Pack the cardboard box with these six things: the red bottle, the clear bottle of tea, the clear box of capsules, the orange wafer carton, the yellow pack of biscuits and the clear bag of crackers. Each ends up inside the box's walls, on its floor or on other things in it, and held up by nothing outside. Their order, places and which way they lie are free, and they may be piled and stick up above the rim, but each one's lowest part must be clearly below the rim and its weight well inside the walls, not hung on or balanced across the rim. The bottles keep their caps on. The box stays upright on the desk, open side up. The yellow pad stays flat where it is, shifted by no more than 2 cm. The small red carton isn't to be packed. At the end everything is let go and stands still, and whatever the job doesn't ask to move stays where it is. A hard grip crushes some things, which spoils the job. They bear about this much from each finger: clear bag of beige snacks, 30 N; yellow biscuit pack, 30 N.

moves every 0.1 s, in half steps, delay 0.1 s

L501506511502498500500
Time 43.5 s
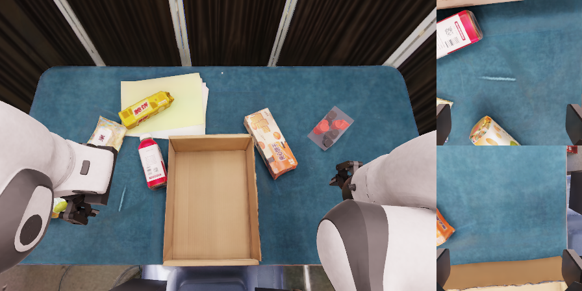C571 R564644265500600498492498400085e554558149 L439643274500600499492499400085e429558158

L501512523502494500500
L502524542502490500500
L503530556500488500500
L505530563500486500500
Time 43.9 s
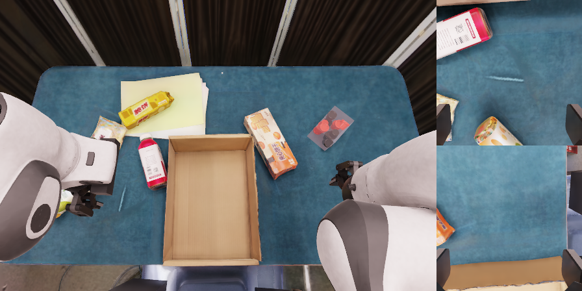C571 R564644265500600498492498400085e554558149 L439647281500600500499500400085e430555165

L505528561498486500500
L504528559500486500500
L504528559500486500500
L504530559500488500500
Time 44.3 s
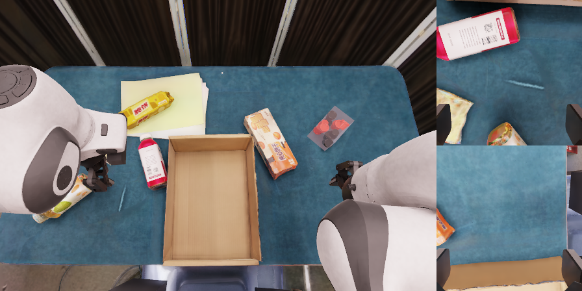C571 R564644265500600498492498400085e554558149 L440653294500600500510500400085e431551181

L504530559500488500500
L503530561500486500500
L504530559500486500500
L504528559500486500500
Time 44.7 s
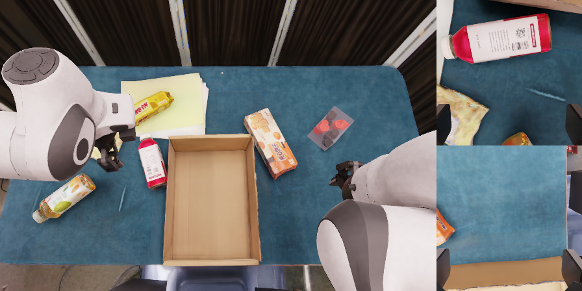C571 R564644265500600498492498400085e554558149 L441660306500600500519500402085e433550196

L504528559500486500500
L503530561500486500500
L503530561500486500500
L502530560500488500500
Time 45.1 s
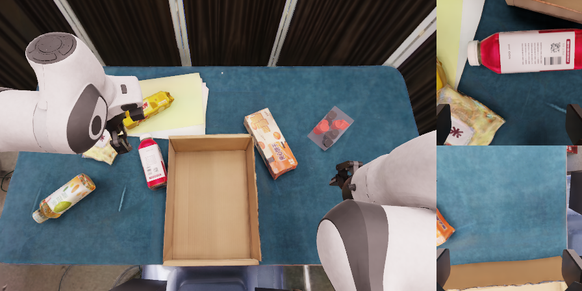C571 R564644265500600498492498400085e554558149 L442666318500600500530500405085e433552210

L502528558500488502500
L502530560500486502500
L503530561500486500500
L503530561500486500500
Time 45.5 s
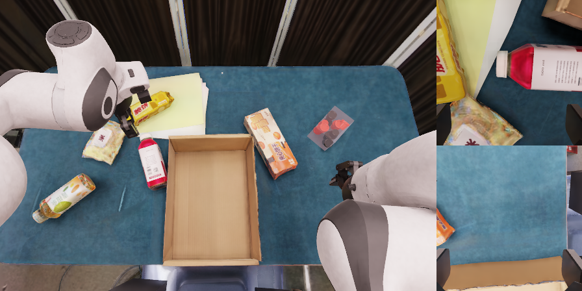C571 R564644265500600498492498400085e554558149 L442672330500600500539500408085e434556223

L502530558500486500500
L503530561500488500500
L503530561500486500500
L503526556500488502500
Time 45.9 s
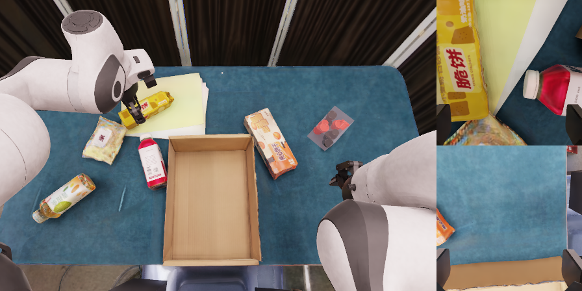C571 R564644265500600498492498400085e554558149 L443679342501600500548500412085e434562235

L502522544500490502500
L502516533498492501500
L500510518
L500508518500496500500
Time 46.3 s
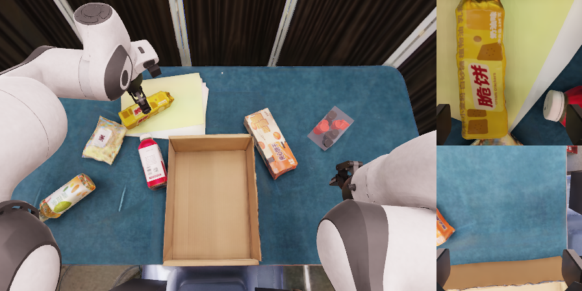C571 R564644265500600498492498400085e554558149 L443682350500600499553500415085e435567242

L500508516500494500500
L501510519
L502510517500496500500
L501508515
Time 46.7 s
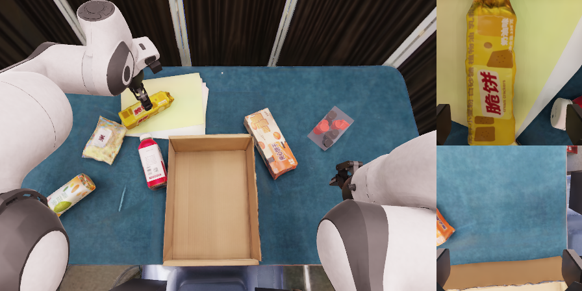C571 R564644265500600498492498400085e554558149 L444684353500600500556500417085e435570245

L499506512500496500500
L501510515
L501508513
L500504506
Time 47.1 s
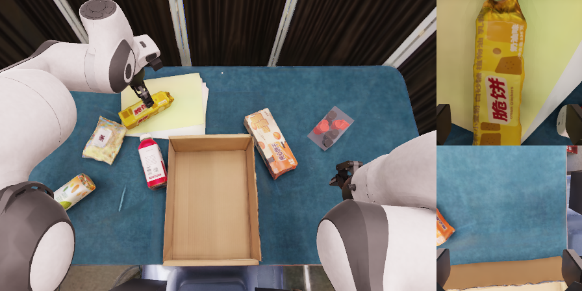C571 R564644265500600498492498400085e554558149 L444686355500600500557500418085e435571247

hold
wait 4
L496510501
L493522502500502500500
L487542503500506500500
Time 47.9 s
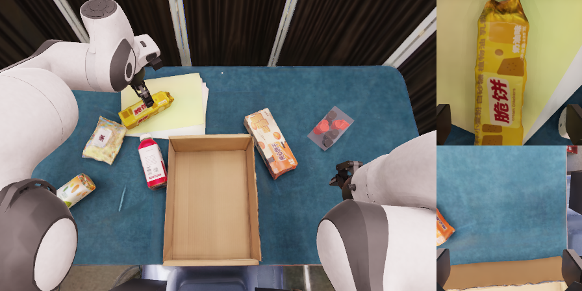C571 R564644265500600498492498400085e554558149 L443687355500600499557500418085e435573249

L484556504500508498500
L484560504500506498500
L491558504
L499532504
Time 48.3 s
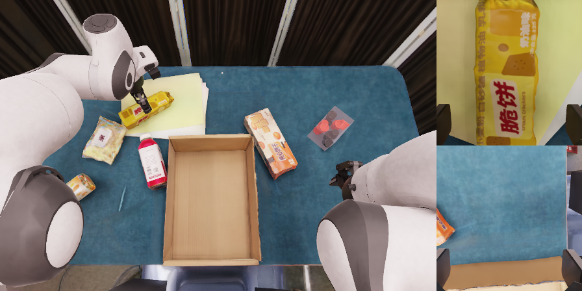C571 R564644265500600498492498400085e554558149 L440699356500600499553499415085e434577253

L501530502502502500500
L500530502
L500540502
L500526502
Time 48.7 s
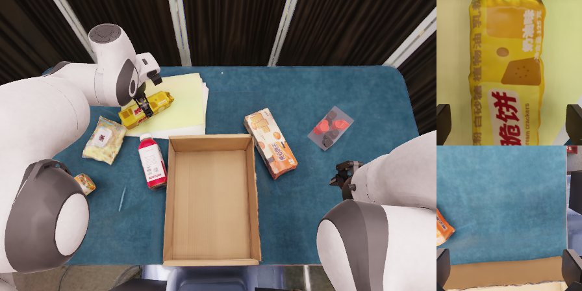C571 R564644265500600498492498400085e554558149 L440706356500600499553499415085e434579255

L499514504
L500512502
L500520500
L500520502
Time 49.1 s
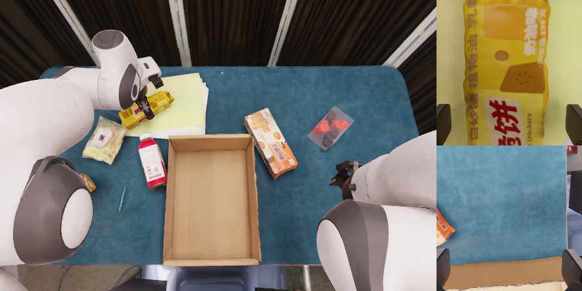C571 R564644265500600498492498400085e554558149 L440709356500600499553499415085e434581257

L499516504
L499514504
L499516504
L500512502
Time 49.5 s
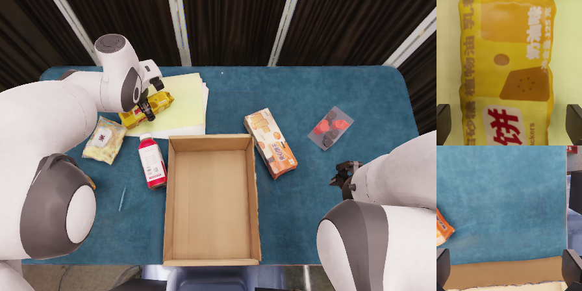C571 R564644265500600498492498400085e554558149 L440712356500600499553499415085e435583258

L500506502
hold
hold
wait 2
L500500500500500500469
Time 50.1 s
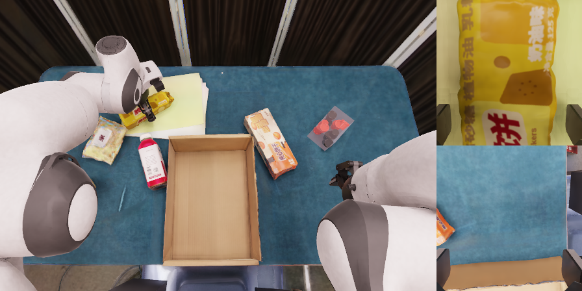C571 R564644265500600498492498400085e554558149 L440712356500600500553500415085e435584258

L500500500500500500469
L500500500500500500473
L500500500500500500483
L500500500500500500493
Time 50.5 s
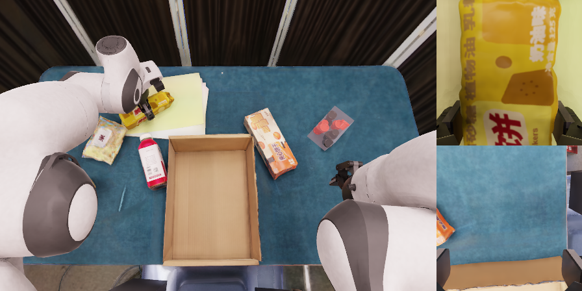C571 R564644265500600498492498400085e554558149 L440712356500600500553500415054e435583258

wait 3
L500486498
L500470498
L506438493500502500500
L511414488
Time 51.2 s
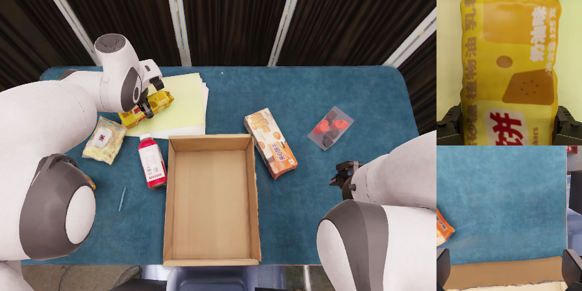C571 R564644265500600498492498400085e554558149 L440707356500600500552500415054e435580256

L522412477498506500500
L528422470498508500500
L519458480
L504486493
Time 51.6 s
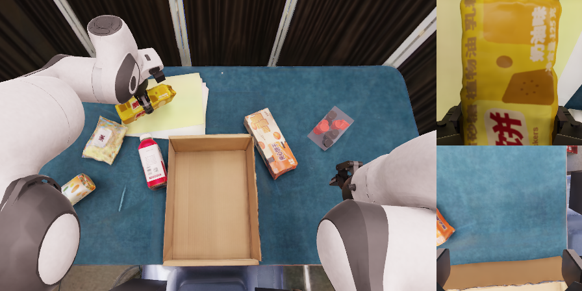C571 R564644265500600498492498400085e554558149 L445692352500600500549500413054e435573249

L496504501
hold
L503492503
L500496498
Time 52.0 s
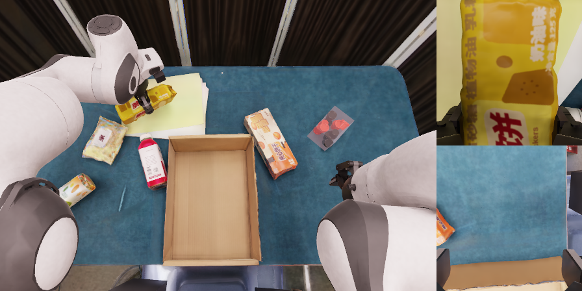C571 R564644265500600498492498400085e554558149 L445692352500600500549500413054e435572248

hold
hold
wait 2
L508490494500502500500
L516478487
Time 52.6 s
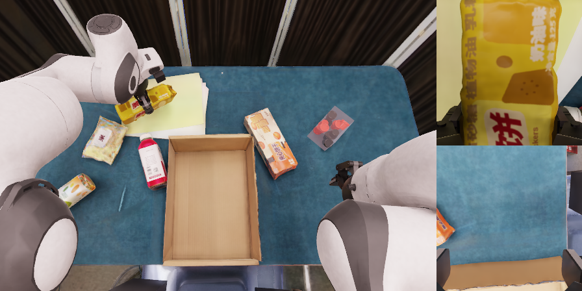C571 R564644265500600498492498400085e554558149 L445692351500600499548500412054e436571247

L527466474500506500500
L536462464500510500500
L539466458500512500500
L539472458500510500500
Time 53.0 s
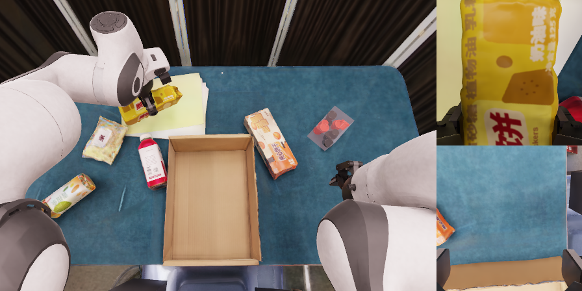C571 R564644265500600498492498400085e554558149 L452684345500600500542500409054e437566241

L539478458500510502500
L542480457500512502500
L546482456500512500500
L544482455500510500500
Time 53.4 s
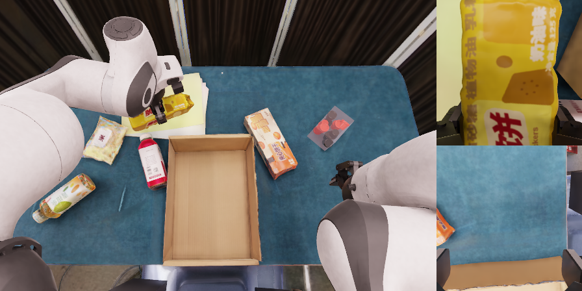C571 R564644265500600498492498400085e554558149 L461680336500600500534500406054e438562234

L542486455500510500500
L544490455500512500500
L546492456500512500500
L546494458500512500500
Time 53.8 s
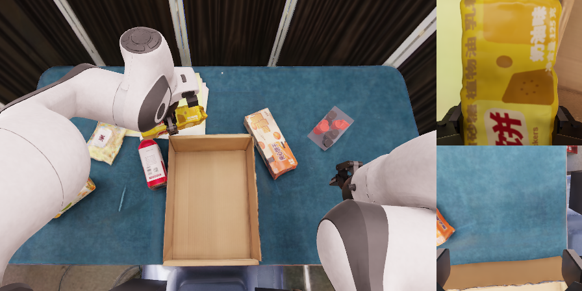C571 R564644265500600498492498400085e554558149 L471677327500600500526500403054e440558227

L546496458500512500500
L546498456500512500500
L544500455500510500500
L546500456500510500500
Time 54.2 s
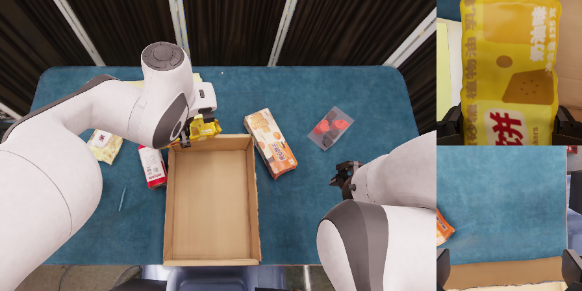C571 R564644265500600498492498400085e554558149 L481676318500600499517499401054e441556222

L546502456500512500500
L548504456500512498500
L541504461500510498500
L533504467500508500500
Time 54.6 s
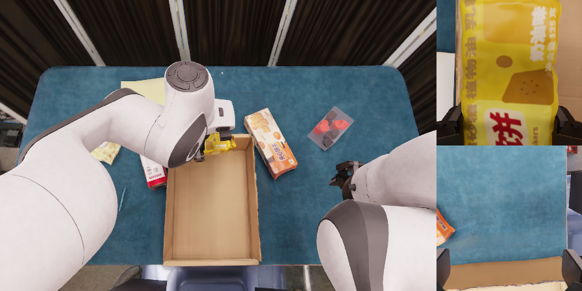C571 R564644265500600498492498400085e554558149 L491677309500600499508499400054e443555218

L527504474500506500500
L516502487
L511502488502502500500
L511502488500504500500
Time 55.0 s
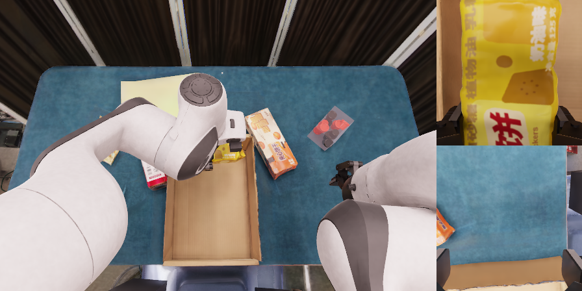C571 R564644265500600498492498400085e554558149 L494678305500600500505500400054e444555216

L516502485
L513502489500502500500
L508502492500502500500
L511502490
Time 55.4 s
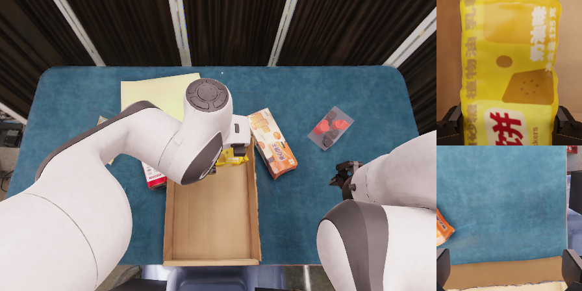C571 R564644265500600498492498400085e554558149 L497678302500600499503499400054e444554216

L511502490500504500500
L511500490
L505500495
hold
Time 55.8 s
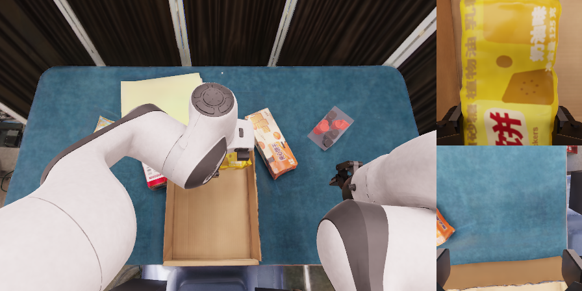C571 R564644265500600498492498400085e554558149 L499678301500600499501499400054e444554216

hold
hold
L500512500
L500524502
L500546502
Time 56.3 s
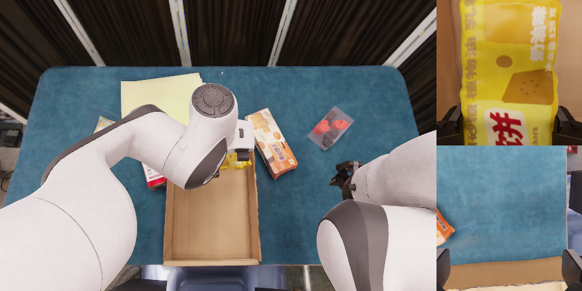C571 R564644265500600498492498400085e554558149 L499680301500600499501499400054e445555217

L499558504
L500564502
L501562502
L501558502
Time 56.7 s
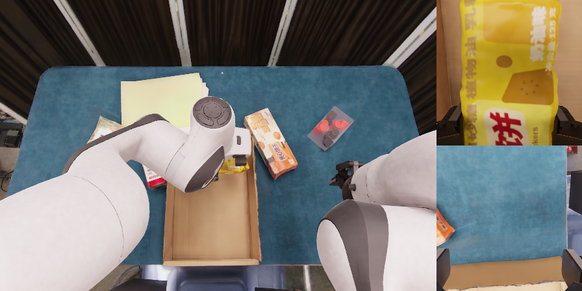C571 R564644265500600498492498400085e554558149 L499693301500600499501499400054e447558224

L501560502
L500556502
L501548502
L501534502
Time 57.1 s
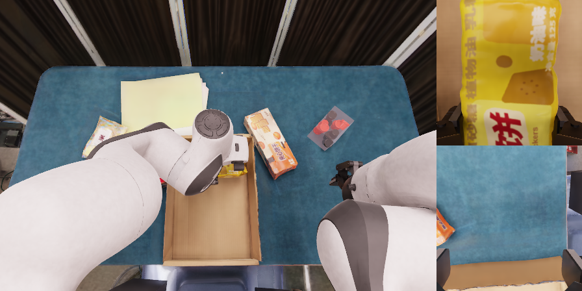C571 R564644265500600498492498400085e554558149 L499705301500600499501499400054e449562231

L501516502
L501516502
L502518500
L502522500
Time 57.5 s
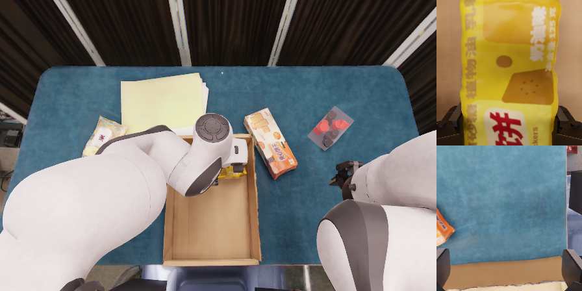C571 R564644265500600498492498400085e554558149 L499708301500600499501499400054e450564234

L500518502
L499514504
L501516502
L502516500
